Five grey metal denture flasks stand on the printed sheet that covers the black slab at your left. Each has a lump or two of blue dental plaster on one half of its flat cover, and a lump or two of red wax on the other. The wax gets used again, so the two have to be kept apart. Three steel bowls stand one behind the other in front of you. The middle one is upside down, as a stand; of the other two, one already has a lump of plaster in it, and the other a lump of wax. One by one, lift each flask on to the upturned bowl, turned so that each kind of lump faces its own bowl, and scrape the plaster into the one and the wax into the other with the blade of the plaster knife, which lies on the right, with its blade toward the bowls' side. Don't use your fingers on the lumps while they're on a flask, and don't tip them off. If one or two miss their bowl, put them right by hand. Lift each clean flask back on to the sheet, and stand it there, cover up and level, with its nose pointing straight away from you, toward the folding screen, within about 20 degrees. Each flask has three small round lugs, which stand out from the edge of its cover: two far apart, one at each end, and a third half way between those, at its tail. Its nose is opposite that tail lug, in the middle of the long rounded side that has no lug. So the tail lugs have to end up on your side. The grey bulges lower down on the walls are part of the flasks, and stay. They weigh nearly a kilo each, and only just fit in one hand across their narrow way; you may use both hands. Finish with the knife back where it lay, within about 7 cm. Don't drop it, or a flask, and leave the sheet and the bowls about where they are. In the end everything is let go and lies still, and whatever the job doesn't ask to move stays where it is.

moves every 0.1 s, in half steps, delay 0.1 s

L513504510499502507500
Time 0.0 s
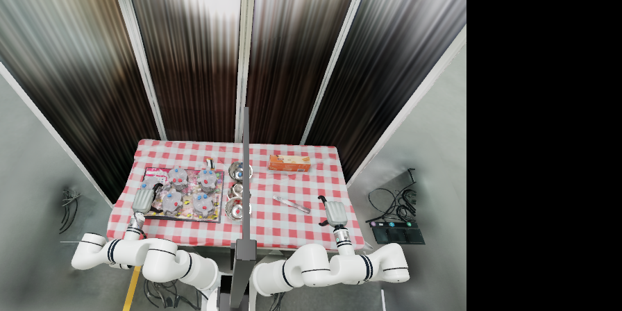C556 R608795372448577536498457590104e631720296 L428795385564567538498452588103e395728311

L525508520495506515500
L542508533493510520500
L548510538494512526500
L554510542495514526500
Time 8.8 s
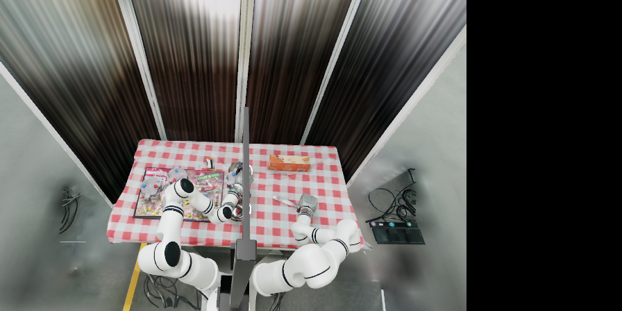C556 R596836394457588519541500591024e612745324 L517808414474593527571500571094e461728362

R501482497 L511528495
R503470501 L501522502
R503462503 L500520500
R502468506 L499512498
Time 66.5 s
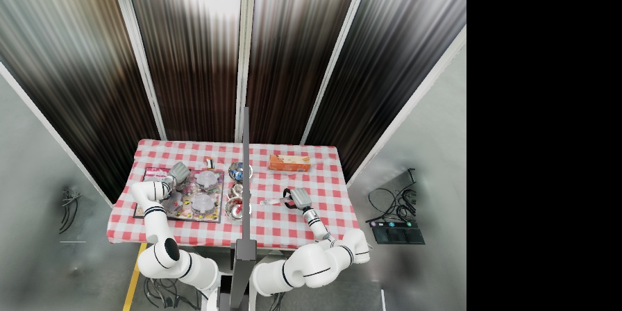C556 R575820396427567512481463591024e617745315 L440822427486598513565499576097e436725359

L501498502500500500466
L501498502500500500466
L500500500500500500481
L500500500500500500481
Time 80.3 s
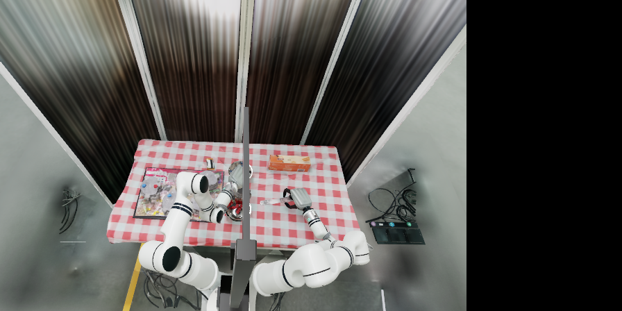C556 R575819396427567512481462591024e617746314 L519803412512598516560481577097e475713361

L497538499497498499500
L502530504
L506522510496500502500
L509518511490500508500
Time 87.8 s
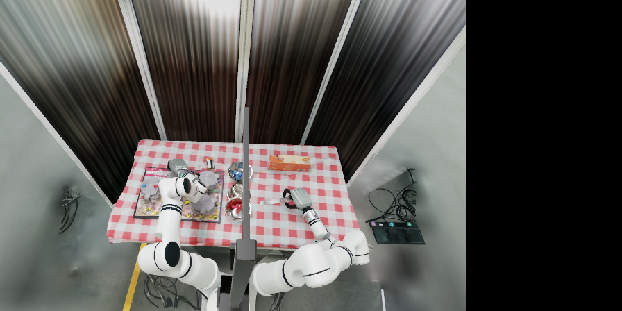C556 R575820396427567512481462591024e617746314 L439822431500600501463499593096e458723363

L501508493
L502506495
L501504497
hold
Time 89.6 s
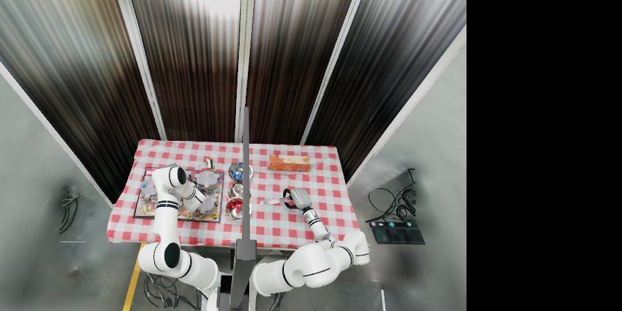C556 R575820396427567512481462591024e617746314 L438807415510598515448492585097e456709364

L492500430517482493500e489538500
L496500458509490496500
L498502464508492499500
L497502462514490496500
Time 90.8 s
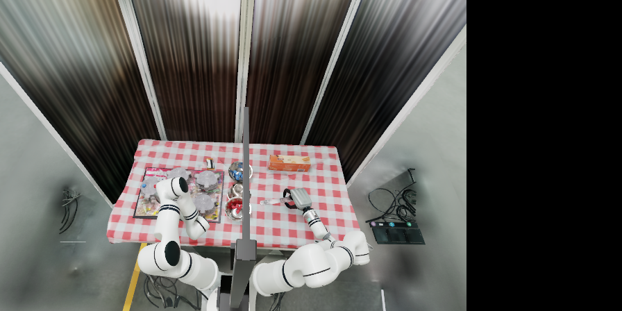C556 R575820396427567512481462591024e617746314 L436810393514592537431482571097e456725363

L499504487506496498500
L498504490
L498502496
hold
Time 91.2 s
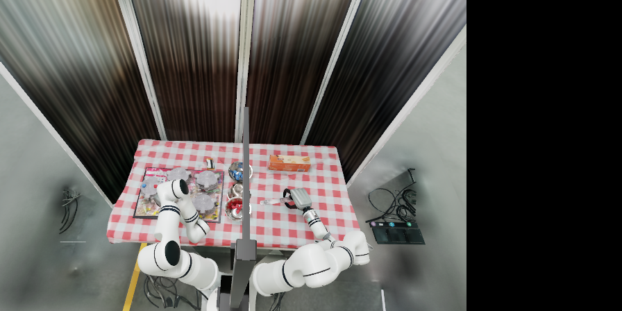C556 R575820396427567512481462591024e617746314 L436811391514591539430481569097e456728362

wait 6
L500512500
L500524500
L501534497
L501536497
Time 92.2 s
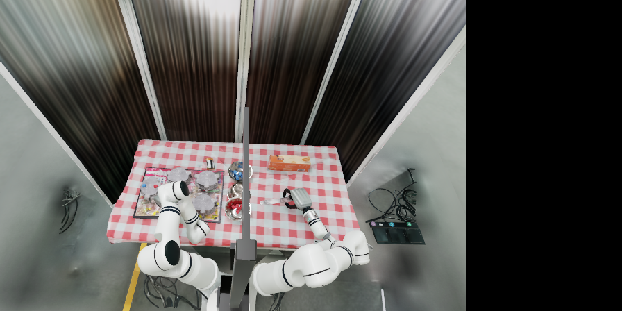C556 R575820396427567512481462591024e617746314 L436814391514591540430480569097e456730361

L494528502
L490520508497500497500
L490518508489500489500
L492518508482500483500
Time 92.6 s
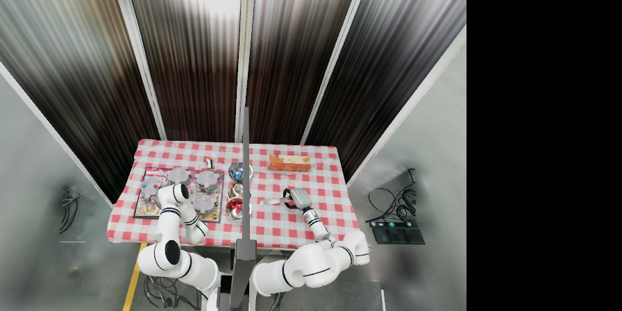C556 R575820396427567512481462591024e617746314 L435819392514591539430482569097e456733360

L495514504482500483500
L502514499484500483500
L504510498491500489500
hold
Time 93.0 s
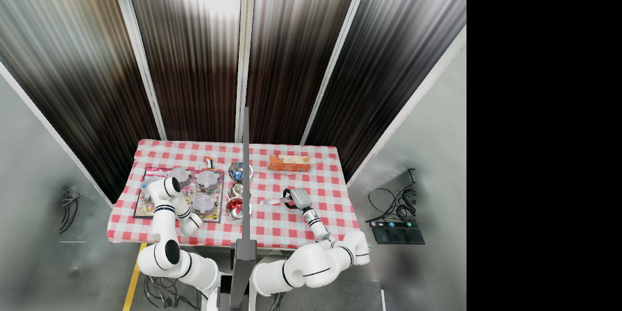C556 R575820396427567512481462591024e617746314 L434822393526593528429499570097e449725362

L502500499498500501469
L501500497498500501469
L504500498499500498481
L502500499499500498481
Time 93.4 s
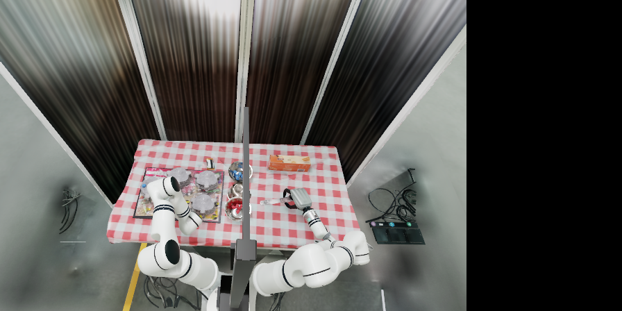C556 R575820396427567512481462591024e617746314 L434822393526593527429500570093e448724363

L502500499500500500481
L502496499
L502492499
L501478502
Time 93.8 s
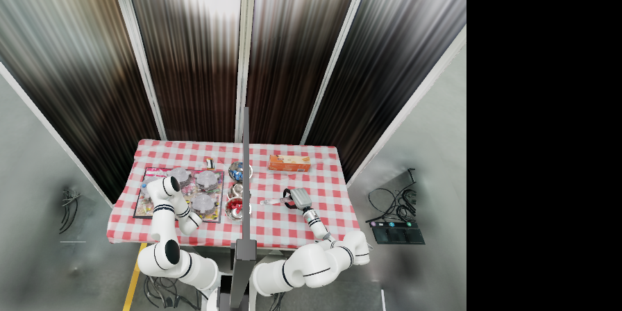C556 R575820396427567512481462591024e617746314 L434822392526593526429500570093e448723363

L498462505
L494466511
L491478515506500504490
L493488509
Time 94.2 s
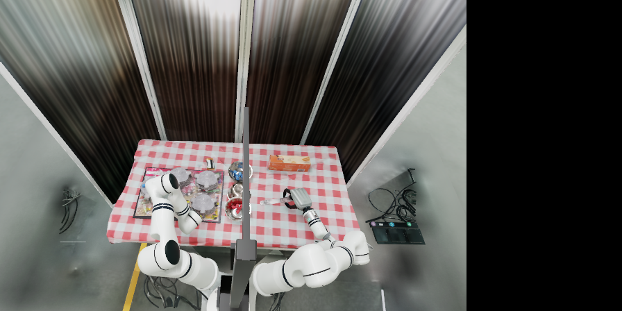C556 R575820396427567512481462591024e617746314 L435819391528593525429502570093e448720363

L493488509
L494488511
L494488511
L495490509
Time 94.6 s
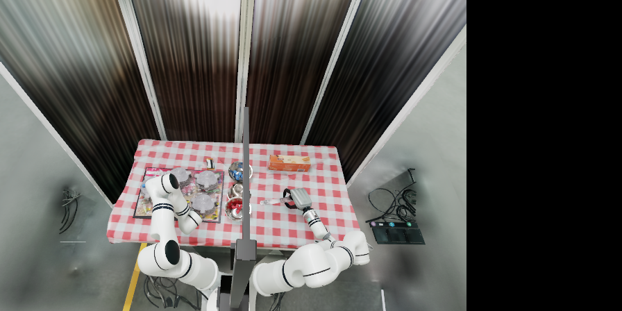C556 R575820396427567512481462591024e617746314 L435819391527593525429502570093e448720363

L496494506
L497498503
hold
hold
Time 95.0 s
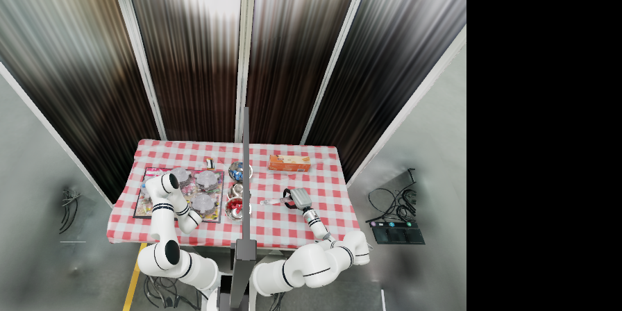C556 R575820396427567512481462591024e617746314 L434818392526593527429500570093e448719363

hold
L500484500
L500468500
L503446503
L508434503
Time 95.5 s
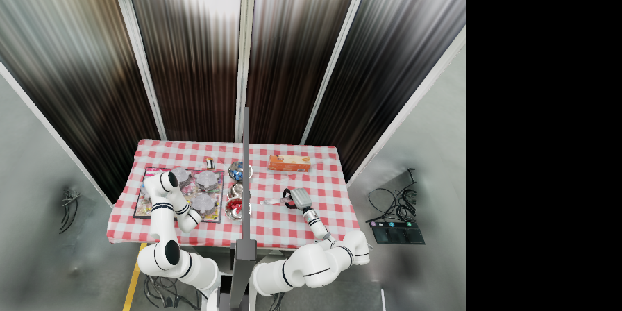C556 R575820396427567512481462591024e617746314 L434815392526593527429500570093e447717363

L525440509500506500490
L542450513500512500490
L561474516499516498490
L567490516499516498490
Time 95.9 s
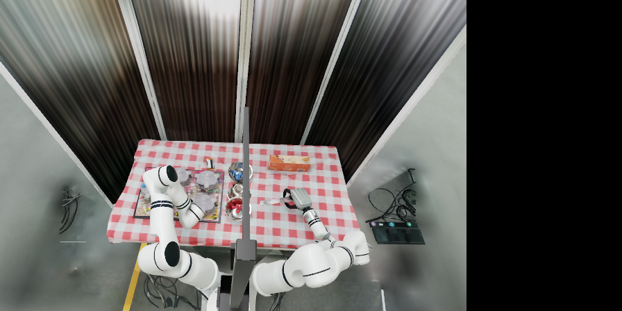C556 R575820396427567512481462591024e617746314 L440803394527593525433500574093e449706364

L571498516499518498490
L571502516499518498490
L571502516500518500490e524510501
L573504515499518498490e524510501
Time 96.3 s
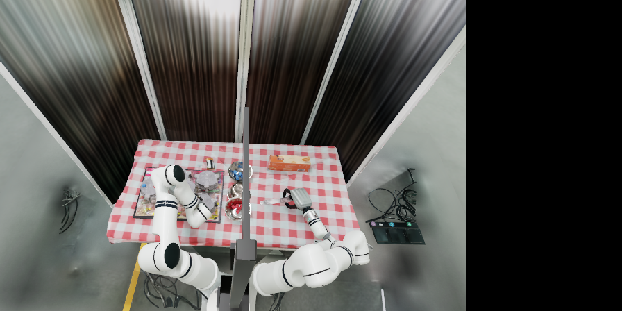C556 R575820396427567512481462591024e617746314 L453801398530593522442500582093e456705364

L574502517499518498490
L574500517499518498490
L575502514499518498490
L573504515499518498490
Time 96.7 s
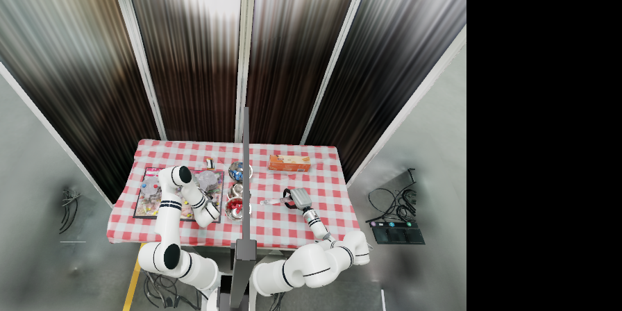C556 R575820396427567512481462591024e617746314 L467801401532593518452500588093e461706364

L576504516499520498490
L576502516499520498490
L576502516499518498490
L576502516499518498490
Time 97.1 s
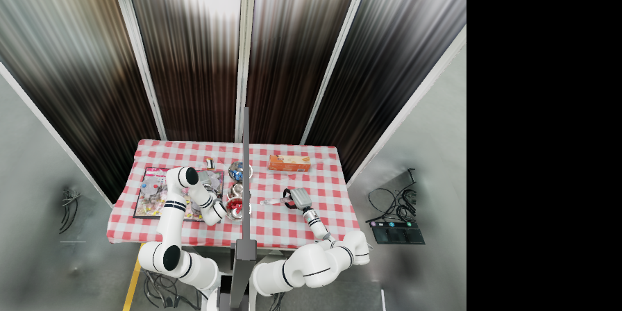C556 R575820396427567512481462591024e617746314 L481802405534593514464500593093e467706363

L577502514499520498490e514508498
L577502514499520498490e512508497
L576502516498518496490
L576502516498518496490
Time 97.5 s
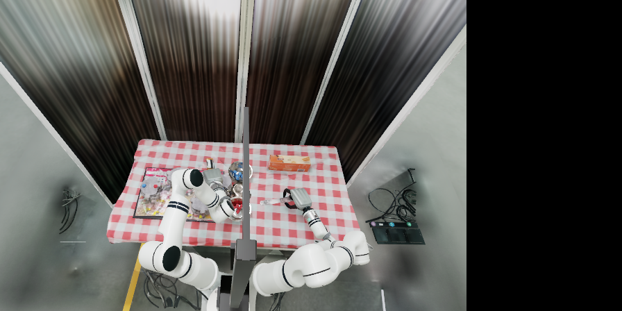C556 R575820396427567512481462591024e617746314 L493802408535593510474500597093e470707362

L579500517498520496490
L578500515499520498490
L575506514501518497490
L575514514499518498490
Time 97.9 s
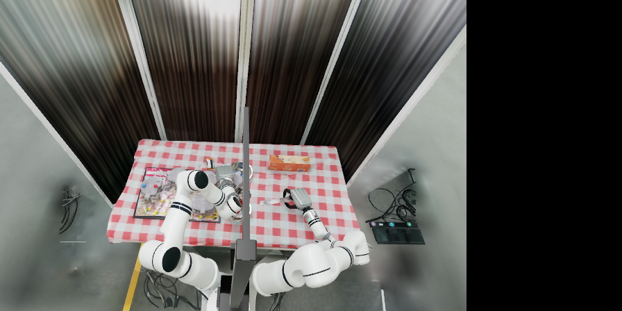C556 R575820396427567512481462591024e617746314 L508802412536593505488500599093e475708361

L555536508497514499490
L538552504499510498490
L518550497499506498490
L509536496
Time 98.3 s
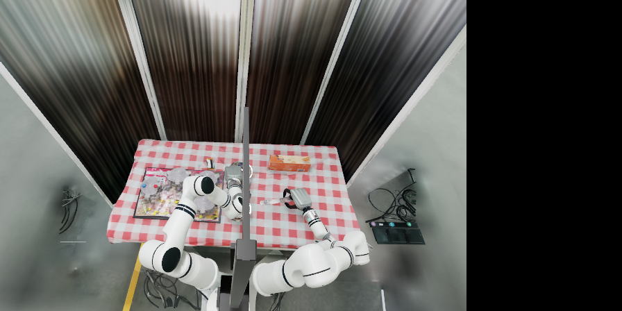C556 R575820396427567512481462591024e617746314 L517809414537593502495500600093e480715359

L504522500
L504518500
L506510498
L506504498
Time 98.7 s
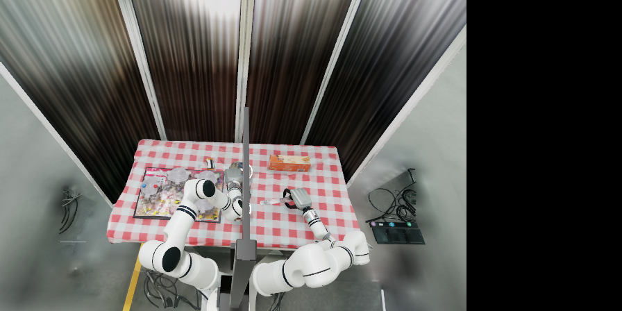C556 R575820396427567512481462591024e617746314 L517813414537593502495500600093e480719359

L506500500500502500515
L506500500500502500515
L506500500500502500510
L506506493
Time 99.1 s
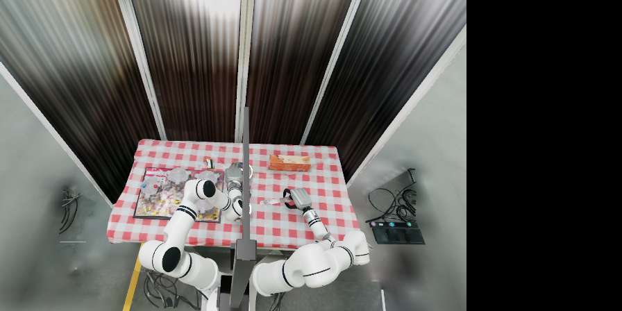C556 R575820396427567512481462591024e617746314 L517813415537593503495498600096e480719359

L505508491
L503506492
L502496495
L501484497
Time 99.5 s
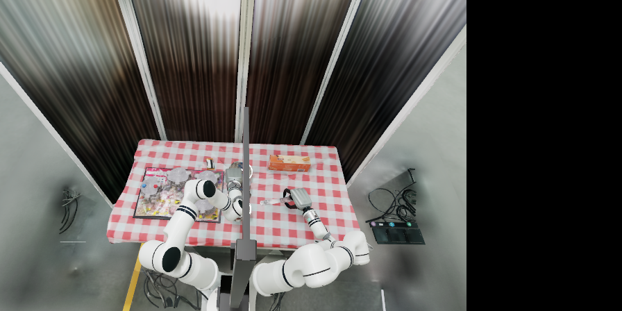C556 R575820396427567512481462591024e617746314 L518813414537593502496499600097e480718359

L501468502
L499460503e484470509
L499456503e482468508
L498456501
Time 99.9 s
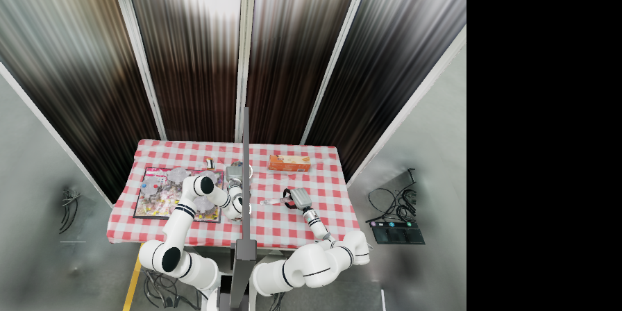C556 R575820396427567512481462591024e617746314 L518807414537593502497500600097e479714360

L498474501
L500490500
hold
hold
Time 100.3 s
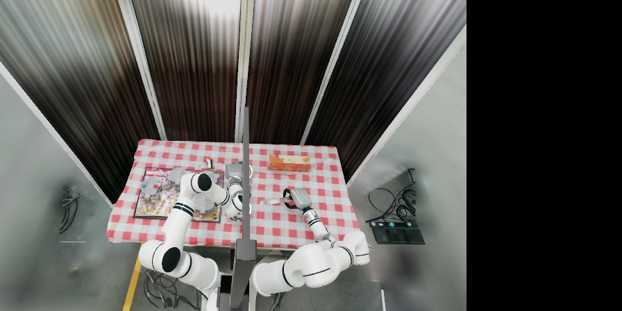C556 R575820396427567512481462591024e617745314 L518802414537593502496500600097e477710360

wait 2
R496486512495506493490 L485498500501500502500
R493472525493512488490 L470498500504500505500
R492452538489520485490 L449498502508500510500
R492446542486524482490 L440498501509500511500
